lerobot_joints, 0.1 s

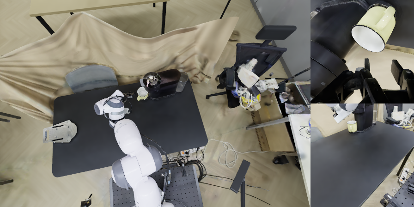R joints -3 40 21 -93 -80 126 77, 766 45 198, 48 -58 -66, 33 82 -47, 40. Camera 312 -68 1258, 31 -5 -95, -15 -99 0
{"j1.pos": -3.3, "j2.pos": 40.0, "j3.pos": 20.5, "j4.pos": -93.2, "j5.pos": -80.4, "j6.pos": 125.8, "j7.pos": 76.8, "grip.pos": 45}

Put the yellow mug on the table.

{"j1.pos": -6.8, "j2.pos": 41.6, "j3.pos": 22.2, "j4.pos": -90.5, "j5.pos": -75.4, "j6.pos": 130.4, "j7.pos": 79.4, "grip.pos": 45}
